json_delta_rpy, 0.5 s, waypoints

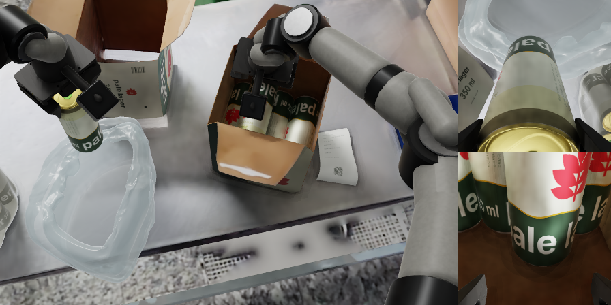R 570 -158 199, 22 -13 -97, 45 89 -2, 66. L 501 182 343, -1 1 -100, -60 80 2, 56. Camera -8 40 1100, 43 -10 -90, -22 -98 0

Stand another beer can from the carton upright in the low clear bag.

{"right": {"position": {"x": 2.3, "y": 0.1, "z": -14.7}, "rotation": {"roll": 0.7, "pitch": -0.3, "yaw": -0.6}}, "left": {"position": {"x": 0.3, "y": -0.2, "z": -2.4}, "rotation": {"roll": -0.4, "pitch": -0.1, "yaw": -0.1}, "grip": 0.50}}
